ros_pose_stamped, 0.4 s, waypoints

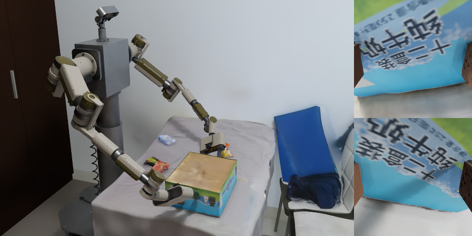R 624 -401 77, 30 81 -50, 85 1 53, 72. L 627 -27 73, 23 -86 -45, -88 1 -47, 72. Camera 1032 -1676 937, -32 88 -34, 94 34 0
right_pose: {position: {x: 0.6236, y: -0.4010, z: 0.0772}, orientation: {x: -0.513, y: -0.697, z: -0.481, w: 0.141}}
right_gripper: {position: 0.0720}
left_pose: {position: {x: 0.6272, y: -0.0268, z: 0.0733}, orientation: {x: 0.508, y: -0.685, z: 0.487, w: 0.191}}
left_gripper: {position: 0.0721}

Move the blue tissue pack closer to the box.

right_pose: {position: {x: 0.5870, y: -0.4212, z: 0.0987}, orientation: {x: -0.500, y: -0.700, z: -0.489, w: 0.142}}
right_gripper: {position: 0.0832}
left_pose: {position: {x: 0.5851, y: 0.0351, z: 0.0904}, orientation: {x: 0.505, y: -0.671, z: 0.467, w: 0.279}}
left_gripper: {position: 0.0840}
